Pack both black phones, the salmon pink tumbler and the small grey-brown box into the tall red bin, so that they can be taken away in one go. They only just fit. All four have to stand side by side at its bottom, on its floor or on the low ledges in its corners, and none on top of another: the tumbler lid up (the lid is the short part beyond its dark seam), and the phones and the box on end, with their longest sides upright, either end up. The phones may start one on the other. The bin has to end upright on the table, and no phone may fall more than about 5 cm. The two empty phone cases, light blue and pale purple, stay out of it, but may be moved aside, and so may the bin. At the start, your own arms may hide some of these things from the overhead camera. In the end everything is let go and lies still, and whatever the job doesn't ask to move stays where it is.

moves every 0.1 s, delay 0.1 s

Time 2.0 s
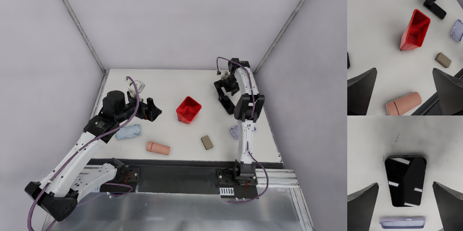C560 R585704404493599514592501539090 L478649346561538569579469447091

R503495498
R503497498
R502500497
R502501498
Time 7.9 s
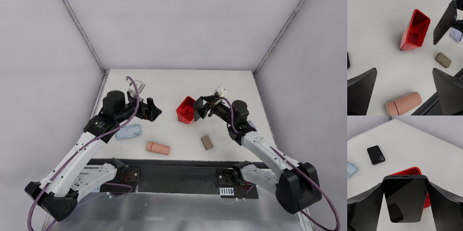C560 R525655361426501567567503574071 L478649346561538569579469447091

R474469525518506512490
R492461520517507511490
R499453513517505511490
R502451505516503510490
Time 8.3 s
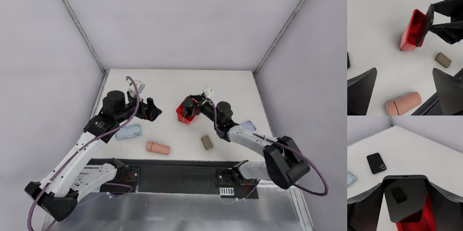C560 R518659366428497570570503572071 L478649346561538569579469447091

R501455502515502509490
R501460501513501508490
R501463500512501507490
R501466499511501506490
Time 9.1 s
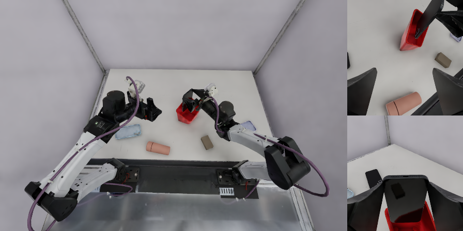C560 R518649367430484570571500571071 L478649346561538569579469447091

hold
R500504500
R500505500
R500505500
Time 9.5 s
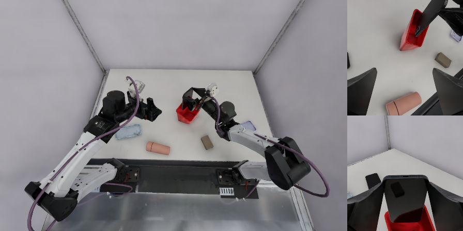C560 R518647367430481569571499571071 L478649346561538569579469447091

R500505500
R500505500
R500505500
R500505500
R500505500
R500505500
R500505500
R500505500
R500505500
R500505500
R497514502497499497490
R495524503496498496490
R492533504496497495490
R490540505496497494490
R490539503498497496490
R491532501501497497490
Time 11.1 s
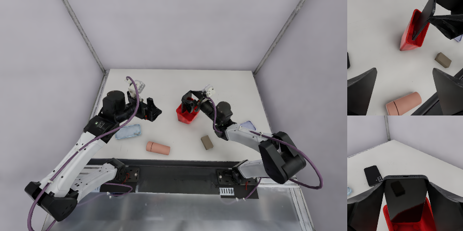C560 R517657369430489570571501571071 L478649346561538569579469447091

R492526499504497499490
R493522498505498500490
R495513497506498500490
R496509497507498501490
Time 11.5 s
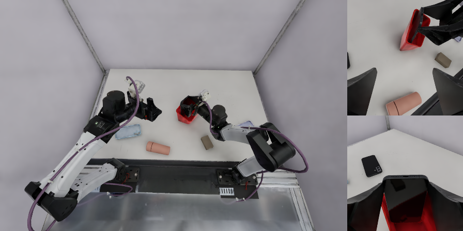C560 R515669369429494570570502572071 L478649346561538569579469447091

R497505497507498501490
R497505498507498501490
R497507497505498500490
R497505497506499501490
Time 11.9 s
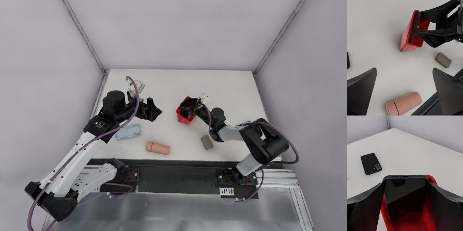C560 R515672369429492570570502572071 L478649346561538569579469447091

R498504497506499501490
R498505497505499501490
R498505497505499500490
R499504498505499501490
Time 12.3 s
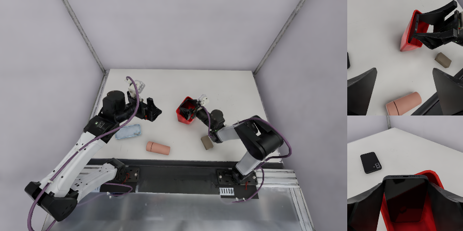C560 R515675369429490569569501572071 L478649346561538569579469447091

R499502498505499500490
R499501497504499500490
R499500497504499500490
R499500497503499499490
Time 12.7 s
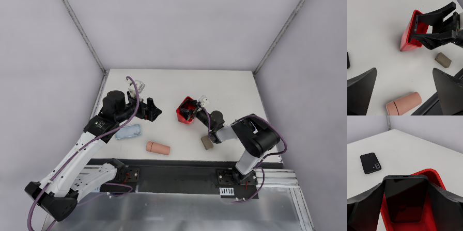C560 R515675369429488569569501572071 L478649346561538569579469447091

R499500497503499499490
R499501497503499499490
R499501497
R499500498
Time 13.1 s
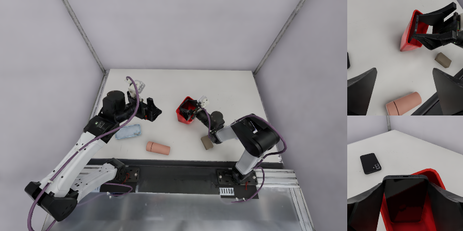C560 R515675369429487569569499572071 L478649346561538569579469447091

hold
hold
hold
hold
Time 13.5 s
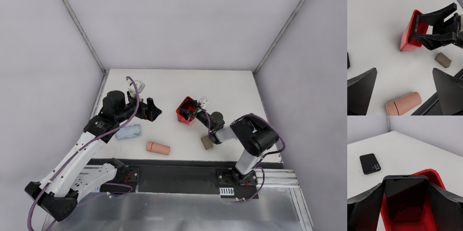C560 R515675369428486569569498572071 L478649346561538569579469447091

hold
R499499501499498500490
R500497502500497501490
R497497501500497501490
R495498502
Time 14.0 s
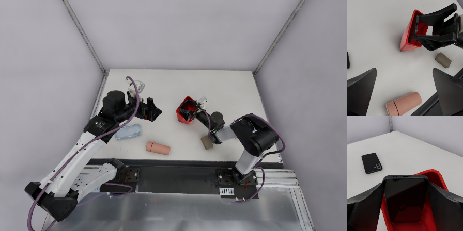C560 R514675368427486567568497574071 L478649346561538569579469447091

R496499503
R498500504
R498501504
R498503504
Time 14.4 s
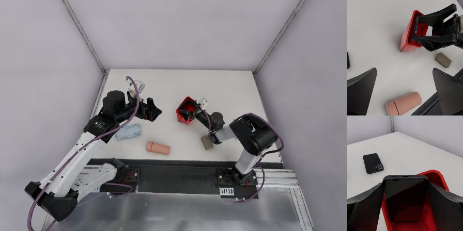C560 R514675368426485566567497574071 L478649346561538569579469447091

R498503504
R498503504
R498503504
R498503504
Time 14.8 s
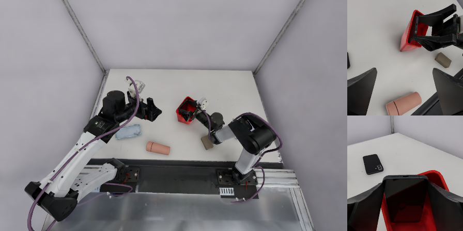C560 R514675368426484566567497574071 L478649346561538569579469447091

R498503504
R499503503
R500503502
R500503501
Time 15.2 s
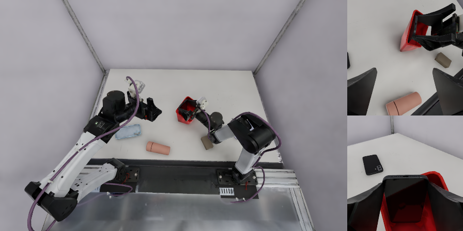C560 R513675369426484566567497574071 L478649346561538569579469447091

R500503501
R500503500
R500502500
R501502500
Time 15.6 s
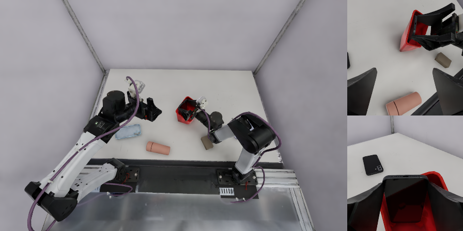C560 R513675369426485566567497574071 L478649346561538569579469447091

R501502500
R501502499
R501502499
R501502500
R501502499
R501502500
R501502500
R501502500
R501502500
R501502500
R501502500
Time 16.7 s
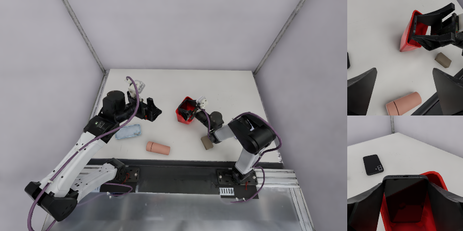C560 R513675369426485566567498574071 L478649346561538569579469447091

R501502500
R501502500
R500503500499500499490 L495509508498505503500
R499503501498500498490 L489519516496511507500
R500503502498500498514 L484529525492519513500
R502503504498501498513 L483532526491527517500
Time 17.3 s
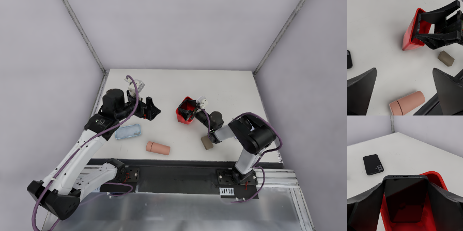C560 R513675369426486566567498574071 L474654351561544566579471447091

R503502503499501499513 L488529522491535520500
R502496502 L489531515492539522500
R502489501504500502500 L489526508494541522500
R503487500505500502500 L487526505493541523500
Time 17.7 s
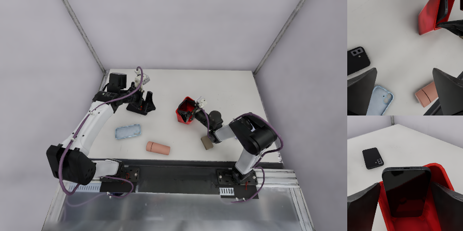C560 R513679369426492567567500574084 L469665363564565542567480429091

R505486499505500502500 L486528503493540525500
R506485498505500502500 L485529500492539526500
R508484497506500502500 L482530499493537528500
R508484495506500502500 L480530499494536530500
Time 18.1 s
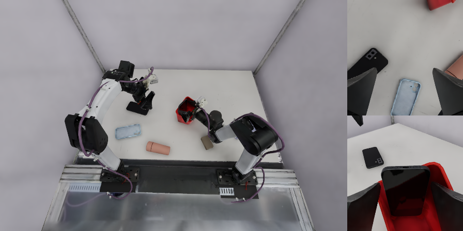C560 R514678369426492567567501574084 L466673370556581517544489411091

R511482491505500502500 L479530499496535531500
R514479488505500502500 L477529500497534532500
R521479480505501502500 L475529502498533532500
R527482474505501501500 L474529506500533533500
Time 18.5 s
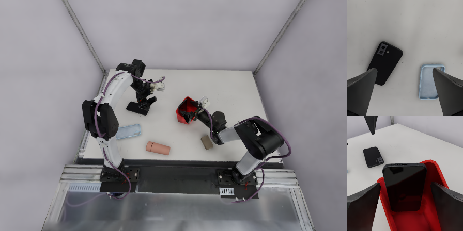C560 R518675365426491567567500574084 L462683374534594502516497401091

R527493472499510496500 L473531509501532533500
R524499474493518492500 L473532511503532533500
R521504481488527489500 L475532513504529531500
R522515485483533485500 L476534512505527529500
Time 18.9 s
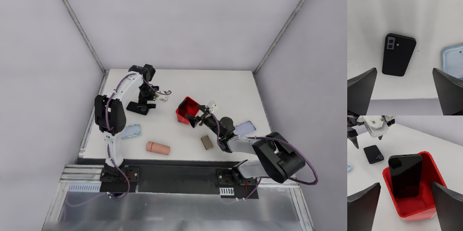C560 R524671357431494572572502569084 L458692378509600500490501401091

R529530492476539482506 L478537509503519522500
R533535497472542481506 L480538508501512515500
R534527498472543484505 L485526506500506509500
R535521495473543487500 L490515503499504506500
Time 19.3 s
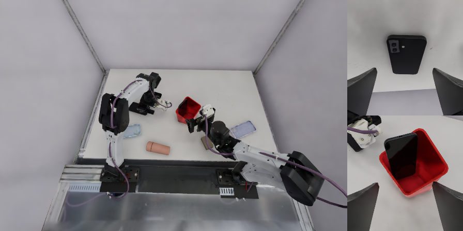C560 R527677351458523588590502543089 L455703381490599505471502404091

R535520492472542490500 L491506498498502504500
R533521489472540492500 L491504494496501503500
R532522487471539494500 L491504492495501503500
R531521484471538496500 L491504491495501503500
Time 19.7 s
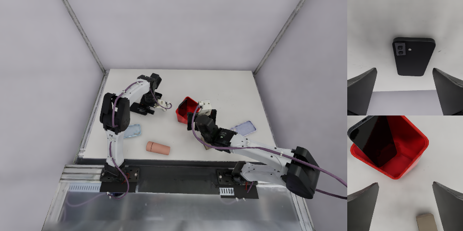C560 R533680349492551586600503508089 L455704383490599508470504405091

R529519481471537499500 L491504491495500503500
R528517480471536501500 L492504492496500503500
R527516480471535504500 L494503493496500502500
R523516479470534508500 L497503495497500502500
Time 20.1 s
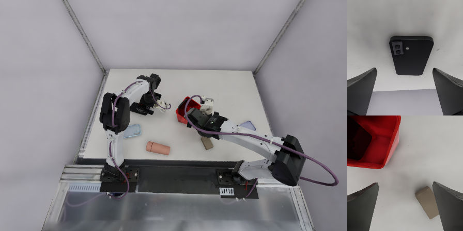C560 R539684345517573566597501475089 L453704382488599505469502405091

R519516477471532511500 L499501497
R515516477471531514500
R511515477472530517500 L501498500
R508514478473529519500 L502498502
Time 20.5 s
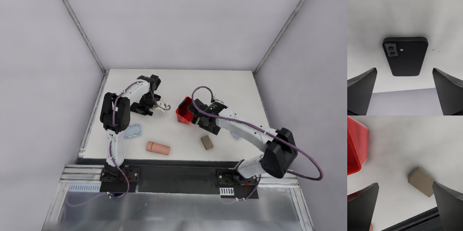C560 R546688340524590536583500444089 L452705381487599503469498405091

R505513479474528522500 L502498502
R503512479476527524500 L502498502
R502514479478526526500 L502498502
R502516477479525528500 L502498502
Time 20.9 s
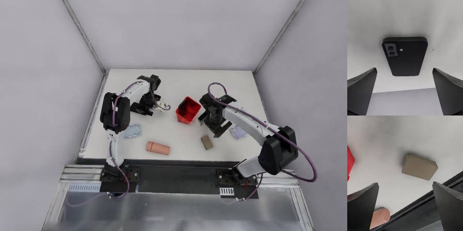C560 R550692335510599508562500422089 L452705381487599503469498405091

R501515477482522528500 L502498502
R498511482487521529500 L502498502
R495514488492514523500 L502498502
R495519491496508517500 L502498502
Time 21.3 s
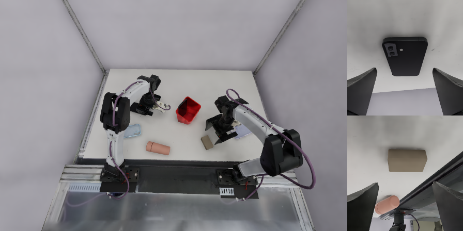C560 R554697327487599490540496409089 L452705381487599503469498405091

R494515497499503511500 L501498502
R494509501502500507500 L501498502
R495502505503499505500 L501498502
R496501505503498503500 L501498502
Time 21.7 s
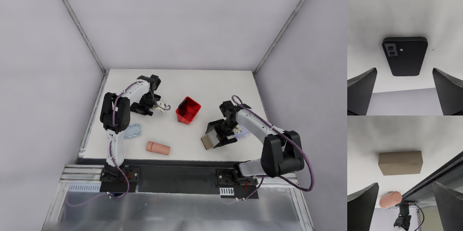C560 R553700326480597488537496407089 L452705381487599503469499405091

R498501502502498502500 L501499501
R499502502
R499502501
hold
